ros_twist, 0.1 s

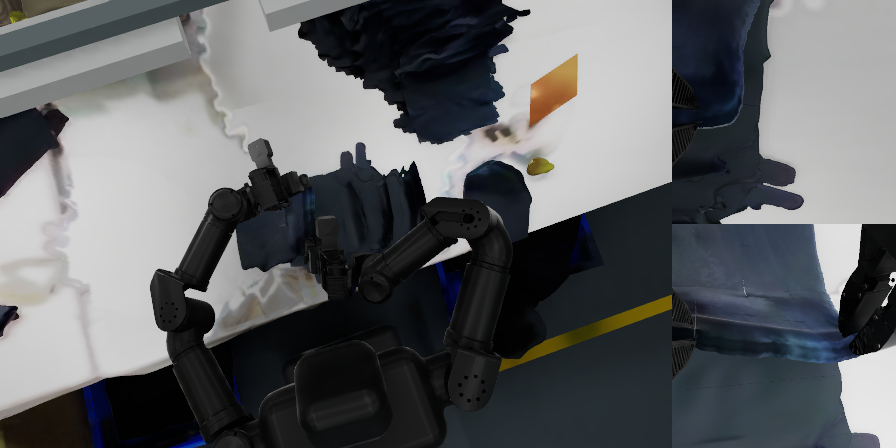R 387 -44 134, 52 10 -85, -15 -97 -21, 9. L 547 -68 133, 15 -42 -90, 0 -91 42, 9. Camera 194 -37 1432, 17 -6 -98, -33 -94 0

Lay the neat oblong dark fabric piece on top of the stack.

right_twist: {linear: {x: -0.005, y: -0.040, z: -0.047}, angular: {x: 0.03, y: -0.02, z: -0.01}}
right_gripper: {position: 0.000}
left_twist: {linear: {x: -0.004, y: -0.042, z: -0.053}, angular: {x: -0.03, y: -0.03, z: 0.09}}
left_gripper: {position: 0.000}
